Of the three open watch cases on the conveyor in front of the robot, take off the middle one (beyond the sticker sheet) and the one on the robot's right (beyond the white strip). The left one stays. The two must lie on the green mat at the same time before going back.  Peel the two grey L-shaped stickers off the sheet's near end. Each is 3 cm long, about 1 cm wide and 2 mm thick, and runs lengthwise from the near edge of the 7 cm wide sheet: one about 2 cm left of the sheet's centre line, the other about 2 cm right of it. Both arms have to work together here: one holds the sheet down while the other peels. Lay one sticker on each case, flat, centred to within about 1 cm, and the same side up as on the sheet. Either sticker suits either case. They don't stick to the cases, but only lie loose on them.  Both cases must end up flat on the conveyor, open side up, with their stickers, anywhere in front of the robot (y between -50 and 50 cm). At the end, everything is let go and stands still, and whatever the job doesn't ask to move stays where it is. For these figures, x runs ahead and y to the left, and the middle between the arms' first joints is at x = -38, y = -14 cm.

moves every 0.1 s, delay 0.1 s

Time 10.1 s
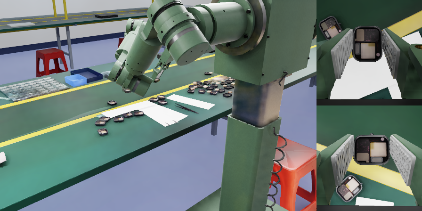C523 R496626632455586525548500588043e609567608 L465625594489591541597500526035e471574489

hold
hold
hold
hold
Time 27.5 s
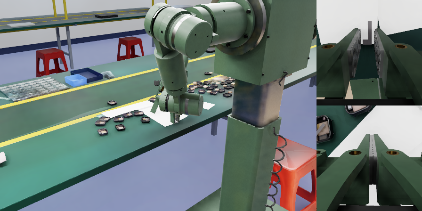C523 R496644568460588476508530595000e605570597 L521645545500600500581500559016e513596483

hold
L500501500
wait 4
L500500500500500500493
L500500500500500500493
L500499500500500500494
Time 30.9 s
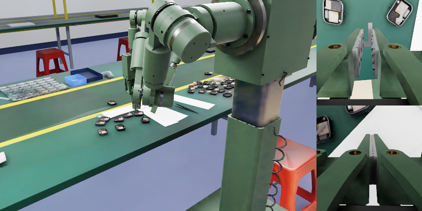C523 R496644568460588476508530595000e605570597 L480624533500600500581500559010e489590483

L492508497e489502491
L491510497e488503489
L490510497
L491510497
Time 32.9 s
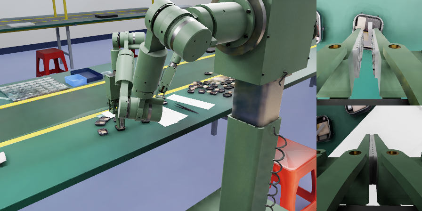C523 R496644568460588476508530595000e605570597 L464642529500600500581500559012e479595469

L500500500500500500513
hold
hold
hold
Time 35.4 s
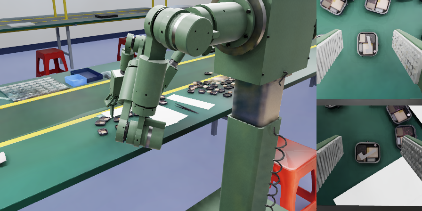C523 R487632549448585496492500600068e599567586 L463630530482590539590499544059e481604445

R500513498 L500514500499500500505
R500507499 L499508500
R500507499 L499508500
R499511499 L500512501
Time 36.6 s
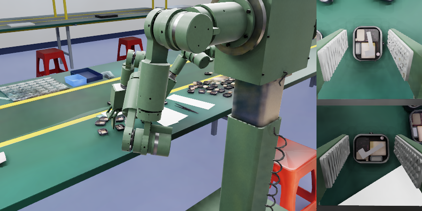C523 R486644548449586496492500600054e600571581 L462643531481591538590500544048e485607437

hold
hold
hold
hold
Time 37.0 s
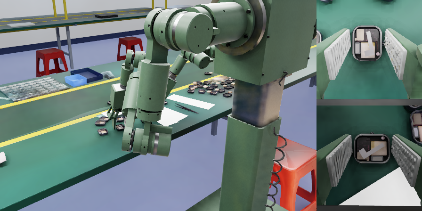C523 R486644547449586496492500600049e600571581 L462643531482591538590499544043e485607437

R500500500500500500493 L500500500500500500493
R500500500500500500493 L500500500500500500493
R500500500500500500495 L500500500500500500495
hold
hold
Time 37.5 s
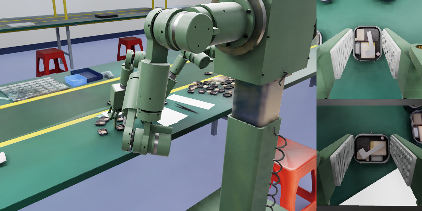C523 R486644547449586496492500600044e600571581 L462643531482591538590499544036e485607437

hold
R500500500500500500489 L500500500500500500492
R500500500500500500489 L500500500500500500492
R500500500500500500490 L500500500500500500492
hold
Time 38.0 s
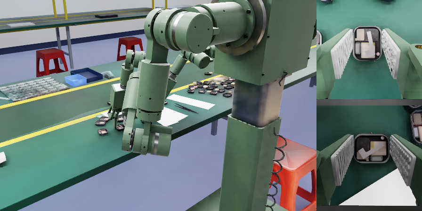C523 R486644547449586496492500600044e600571581 L462643531482591538590499544036e485607437

hold
R500499500 L500498500
R500498500 L500497500
R500494501 L500494501
R500490502 L500491502
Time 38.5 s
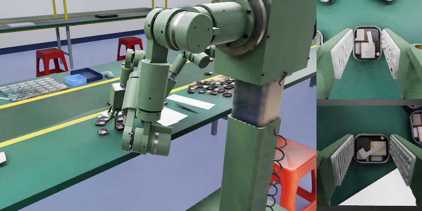C523 R487643548449586496492500600044e600570581 L462642531482591538590500544036e485606439

R500487507 L500487508
R500485511 L500484512
R501483517 L500483518
R501483522 L501483522
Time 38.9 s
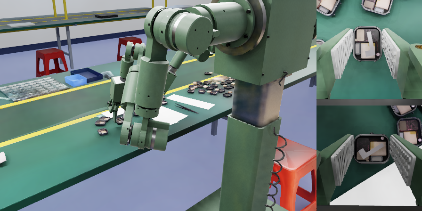C523 R487637551449586496493500600044e600568585 L462636535482591538590500544035e483605445

R501483524 L501482524
R501482525 L500482526
R501484523 L500483524
R501486520 L500485520
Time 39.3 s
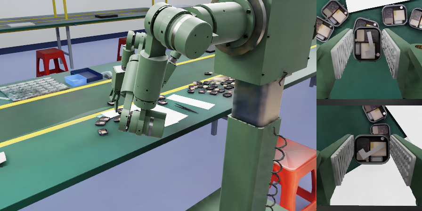C523 R488629563449586496493500600044e601566593 L463628546482591538590500544035e481601459

R500490514 L500489514
R500493510 L500493510
R500496505 L500497505
Re501504498
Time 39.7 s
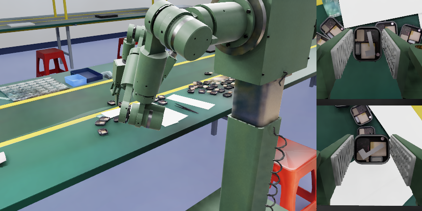C523 R488626567449586496493500600044e601565596 L463625551482591538590500544035e480598465

Re501504497
hold
hold
hold
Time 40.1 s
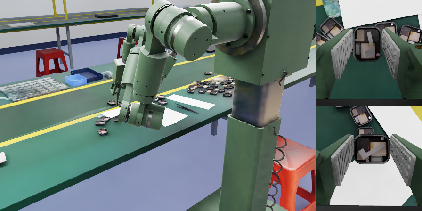C523 R488626567449586496493500600044e602565595 L463625551482591538590499544035e480598465

R500501502 L500500502
R500501505500501500490 L500501505
R500502508500503500490 L501502508500501500490
R500503511500503500490 L501502510
R501503512500503500490 L500502512
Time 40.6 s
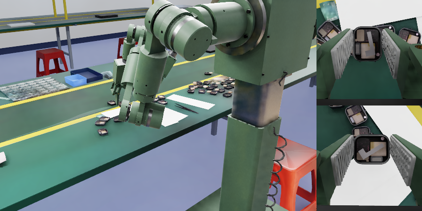C523 R487626570449586497495500600044e602566596 L463626553482591538590499544035e480597466

R501503513500503500490 L500503512500502500490
R500503513500503500490 L500503512
R500503514500503500490 L500502512
R500503514500503500490 L500502512500501501490
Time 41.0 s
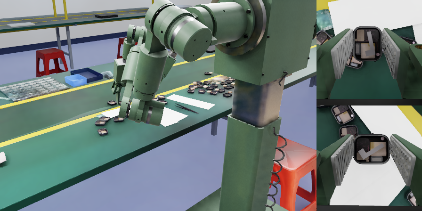C523 R488628576449586500499500600044e603566597 L463627559483591538591499542035e480596469

R500503513500503500490 L500503512
R500503510500503500490e503506498 L501502509500501500490
R501503511500503500490e503506498 L501502509
R501503511499503500490 L500503512500502500490
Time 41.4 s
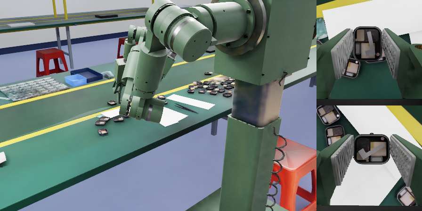C523 R488629582449586502504500600044e604567598 L463628564483591539591500541035e480594472

R500503513500503500490 L500502512
R500503513500503500490 L500502512
R500503513500503500490 L500503512500501500490
R500503514500503500490 L500503512500502500490
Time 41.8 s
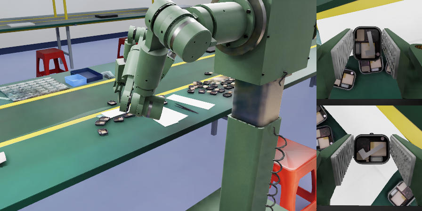C523 R488630587449586504508500600044e605568599 L463629569484591539592499539035e480593474

R500502511500503500490 L500502510
R501502511500503500490 L500502509
R501503512500503500490 L500502511500501500490
R500504513500503500490 L501502512
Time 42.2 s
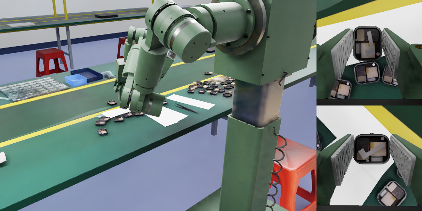C523 R488631592449586507512500599044e605568600 L463630574485591539592499538035e480591477

R500503514499503500490 L501502512500502500490
R500503514499503500490 L500503512
R500503513500503500490e501504497 L500503512
R501502510e501505496 L500502510500501501490
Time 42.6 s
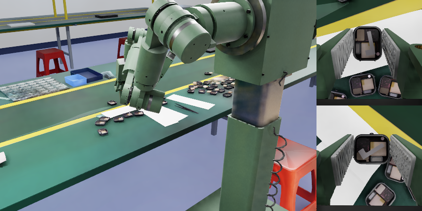C523 R488633598449586508517500599044e606568601 L463632579485591540593499536035e480589480

R501503509500503500490 L500502510
R500503512500504500490 L500502511500502500490
R500503513500503500490 L500502512
R500503513500503500490 L500502512
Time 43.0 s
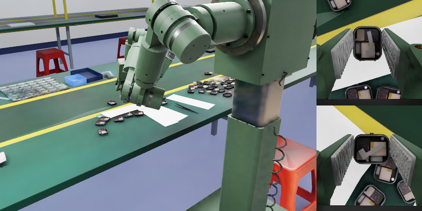C523 R488634603449586511521500598043e606569600 L463633584486591540594500535035e481587483

R500503513500503500490 L501502512500501500490
R501503514500503500490 L500503512
R501503511 L500502509500501500490
R500503510500503500490 L500502509
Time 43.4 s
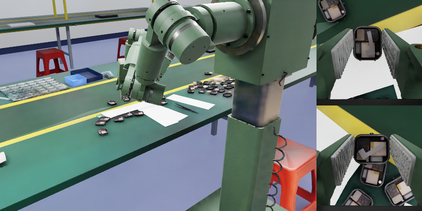C523 R488635609450586513525500597043e606569601 L464634589486591540594499534035e481584486

R500503512500504500490 L500503512500502500490
R500503513500503500490 L501502512
R500503514500503500490 L500502512
R501503513500503500490 L500502512500501500490
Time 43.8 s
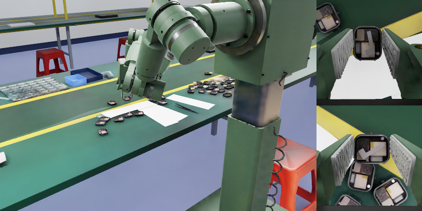C523 R488637614451586515530500596043e606568601 L464635594487591540595499532035e481582489

R501503513500503500490 L500502512500502501490
R500502511 L500502510
R500502510500503500490 L500502509
R500503512500503500490 L500502511500502500490
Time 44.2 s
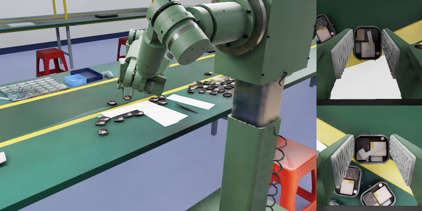C523 R488638619451586517533500594043e606568601 L464636599487590541595500531035e482578492

R500503513500503500490 L501502512
R501503513500503500490 L500502512
R501503513500503500490 L500502513500501500504
R500503513500503500490 L501502513
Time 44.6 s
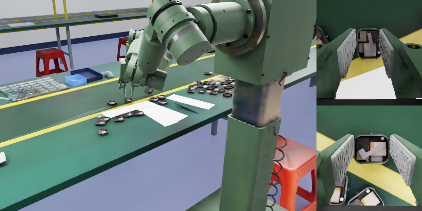C523 R488639625452585520538500593043e605567601 L464637604488591541596500529025e483574496

R500502510500503500490 L500502509500501500507
R501503510 L500503509
R500500500 L500500500
R500500500 L500500500
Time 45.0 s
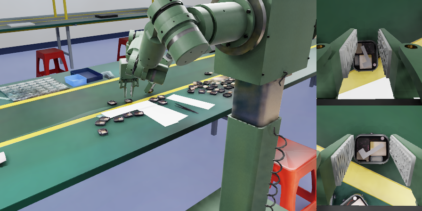C523 R488640629453585521541500591043e604566601 L464638608489590541596499528026e484570499

R500501503 L500503503
hold
hold
hold
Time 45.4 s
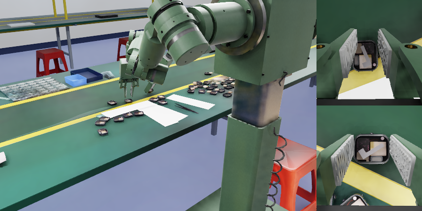C523 R488640630453585521541500591043e604566601 L464639608489591541596499528026e484571499

R500503503500500500531 L500501497500499500537
R500505507500499500531 L500501494500498500537
R500506507500499500524 L500503492500498500527
R500506507500500500507 L500504492500498500508
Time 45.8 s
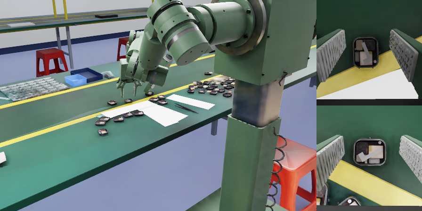C523 R488642632452585521540500592072e604565601 L464639606488590541595499530062e484573497

R501506505 L500505494
R500506503 L500506496
R500505501 L500506498
R500503500 L500506499
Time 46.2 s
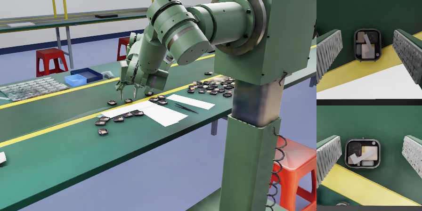C523 R488644633452585521540500592072e604565600 L464641604487590541595499531062e484575496

R500501500500500500491 L500505499500499500489
R500500500500500500491 L500505500500499500489
R500501500500500500493 L501503500500500500484
L500500499500500500494
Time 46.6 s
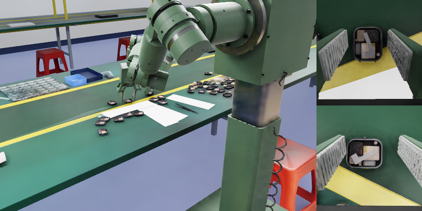C523 R488644633452585521540500592062e603565600 L464643604487590541595499532048e484576495

L500500500
hold
hold
hold
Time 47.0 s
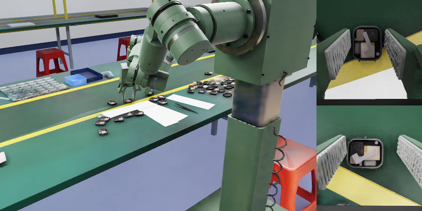C523 R488644633452585521540500592062e603565600 L464643604487590541595499532042e484576495

R500494500500500500512 L500500500500500500494
R500488500500500500512 L500500500500500500494
R500486500500501500509 L500500500500500500495
R500490500
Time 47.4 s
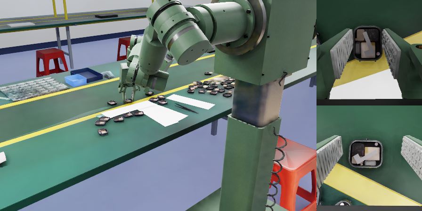C523 R488641633453586521540500592071e604565601 L464643604487590541595499532036e484576495

R501491500 L500500500500500500492
R503491499 L500500500500500500492
R503491499 L500500500500500500492
R503492499
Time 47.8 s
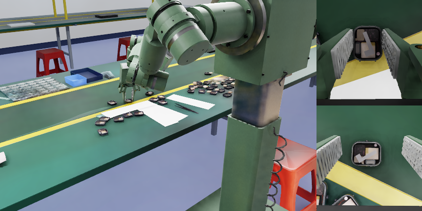C523 R489637633453586521540500592071e605564603 L464643604487590541595499532035e484576495

R503493499
R502494499
R502494500
R502494500
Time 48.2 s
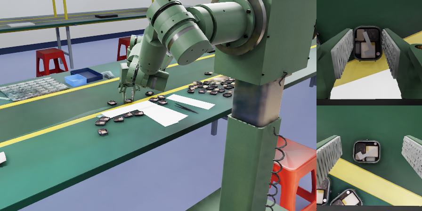C523 R491634632453586521540500592071e606565605 L464643604487590541595499532035e484576495

R502495499
R501496499
R501496500
R501496500
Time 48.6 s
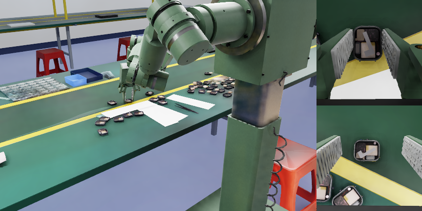C523 R491632632453586521540500592071e607565606 L464643604487590541595499532035e484576495

R501497500
R501497500
R501498500
L500499500
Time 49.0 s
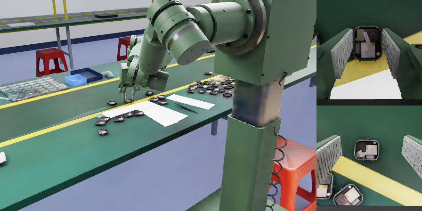C523 R492631632453585521540500592071e607565607 L464643604487590541595499532035e484576495

Re499504495 L500498500
Re499504495
L500498500
L500497501
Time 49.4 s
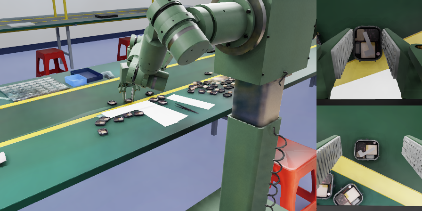C523 R492631632453585521540500592071e607566606 L464642604487590541595500532035e484576495

L500498501
L500498501
L500498501
L500497501
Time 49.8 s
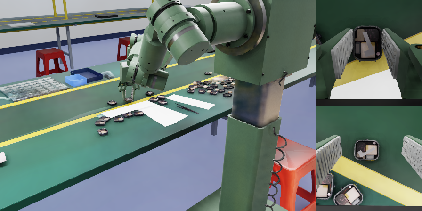C523 R492631632453585521541500591071e607566606 L464642605487590541595500532035e484575496

L500497501
hold
hold
hold
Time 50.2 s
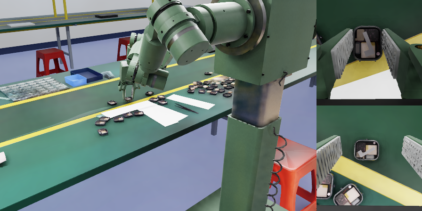C523 R492631632453585521540500591071e607566606 L464641605487590541595500532035e484575496

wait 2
L500499502
L499499505501501500490
L498499508502501501490
L498500509502501501490
L499501509502501501490
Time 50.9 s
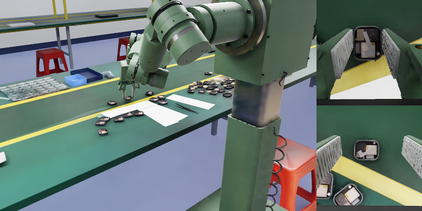C523 R492631632453585521540500591071e607566606 L464640607487590543595500531035e484574497

L499502508502501501490
L499504505
L499505503
L500504502
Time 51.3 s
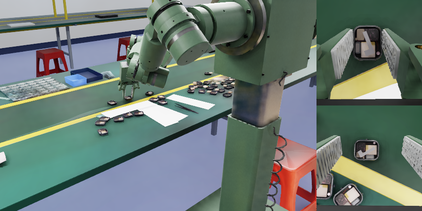C523 R492631632453585521540500591071e607566606 L463642610486588545595500530035e484573497

L500503500
L500501500500500500523
L500500500500500500523
L500500500500501500519
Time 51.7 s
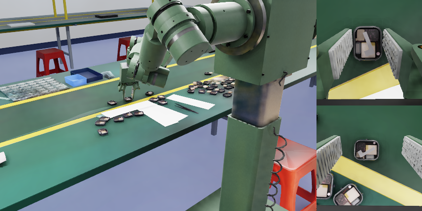C523 R492631632453585521540500591071e607566606 L463643611486588545595500530045e485573498

L500500500500501500506
hold
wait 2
L500490500500500500511
L500480500500500500511
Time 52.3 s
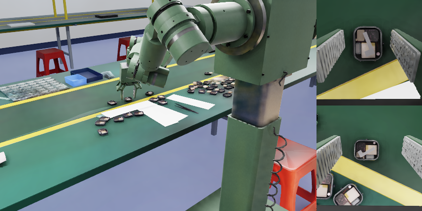C523 R492631632453585521540500591071e607566606 L463642611487588545596500529057e484573497

L502470494501500500509
L504463486
L502480492
L501496500
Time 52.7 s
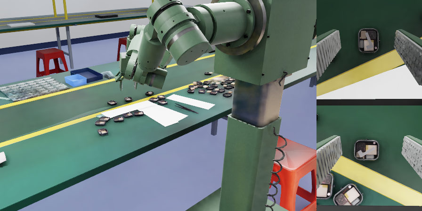C523 R492631632453585521540500591071e607566606 L464630607487588545596500529065e483574496

hold
hold
hold
hold
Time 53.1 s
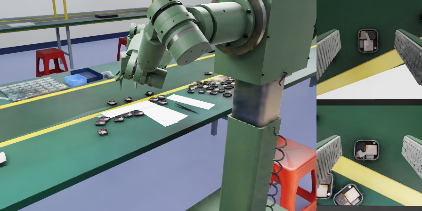C523 R492631632453585521540500591071e607566606 L464629607487588545596500529065e483574496

hold
hold
hold
hold
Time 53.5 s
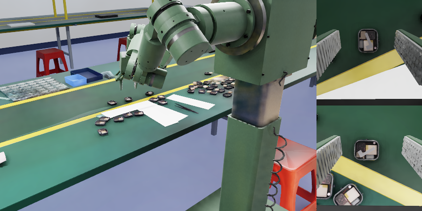C523 R492631632453585521540500591071e607566606 L464629607487588545596500529065e483574496

hold
hold
hold
hold
